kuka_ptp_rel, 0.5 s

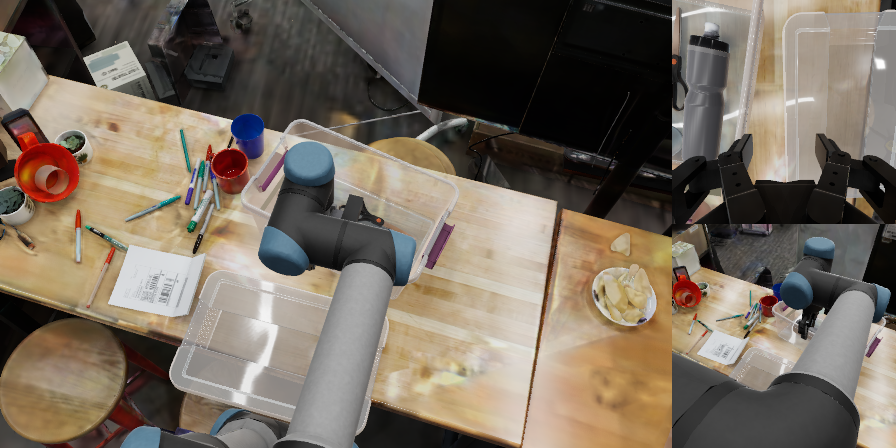R joints -180 -105 119 -104 -90 92, 370 133 232, 0 0 -100, -100 3 0, 57. Camera -116 -39 1270, 46 12 -88, 26 -97 0

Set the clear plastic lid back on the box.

PTP_REL {A1 1.02, A2 -1.92, A3 1.43, A4 0.64, A5 0.10, A6 0.24}
GRIP(58.4)
